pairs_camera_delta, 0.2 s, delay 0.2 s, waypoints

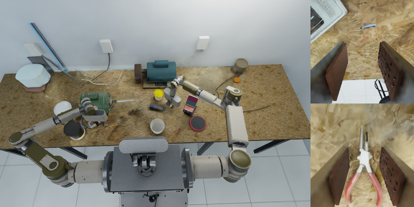R 131 14 1411, 2 47 88, -70 -63 35, 34. L -402 150 1264, 2 54 84, 100 1 -3, 34. Camera 1272, -2 -47 -88

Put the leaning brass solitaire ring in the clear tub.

R: position x=+0 y=-5 z=-9 rotation rx=+0.0 ry=+0.1 rz=-0.1 grip=+1 | L: position x=+0 y=-1 z=-1 rotation rx=+0.1 ry=-0.1 rz=+0.1 grip=+1
